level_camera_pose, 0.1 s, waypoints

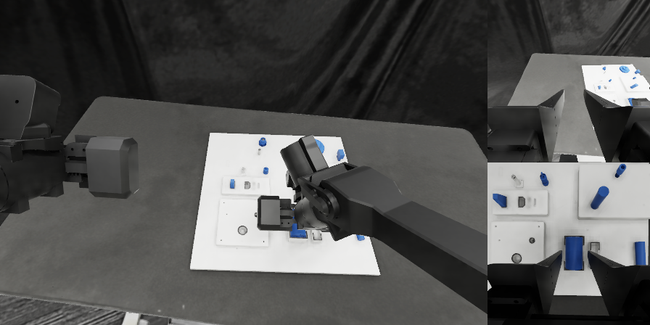R 128 491 243, 1 94 35, 100 0 -2, 41. L -198 263 223, 6 63 77, 100 -1 -7, 30. Camera 547, 2 78 62, 100 -2 0
R532623311501594535600500498041 L451566306506563577600499493030

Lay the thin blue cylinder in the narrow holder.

R532618311500594535600501498042 L450566306506563577600499493030
